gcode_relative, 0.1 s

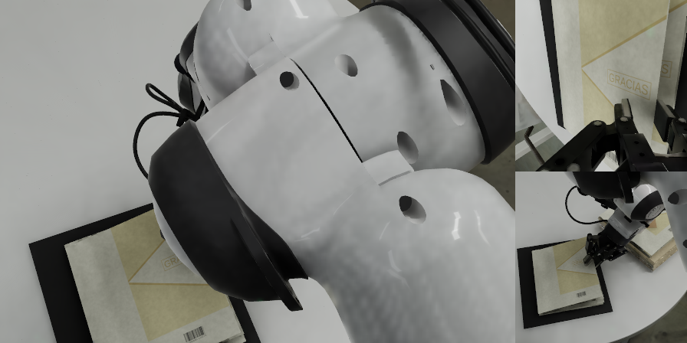R 509 196 60, -18 56 -81, 14 -80 -58, 27. Camera 1 217 1032, 54 -9 -84, -17 -98 0

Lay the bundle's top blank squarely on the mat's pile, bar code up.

G91 G1 X1.7 Y-5.6 Z9.6 A-0.3 B0.0 C-0.1 S27.1
